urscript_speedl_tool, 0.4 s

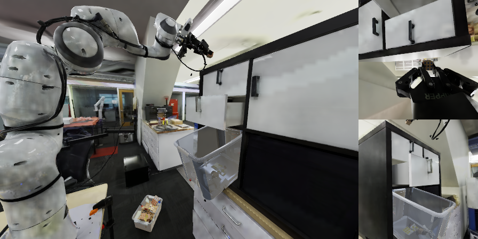R 186 -307 730, 90 38 22, -20 -9 98, 27. Camera 523, 0 15 99, 100 -1 0

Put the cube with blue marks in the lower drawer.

speedl(in_tool([0.221, -0.046, 0.115, 0.07, 0.78, -0.11]), a=5)
rq_move(255)
